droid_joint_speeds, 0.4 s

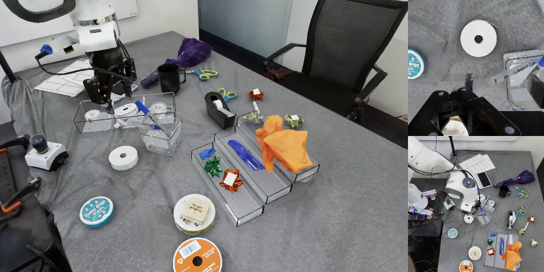R joints -13 1 -7 -142 -3 144 51, 448 -163 195, 1 -3 -100, 94 35 0, 69. Camera 245 -732 572, 48 58 -66, 75 -66 -3

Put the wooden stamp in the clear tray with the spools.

[-0.13, 0.13, -0.09, 0.18, 0.04, -0.05, -0.27, 0.21]
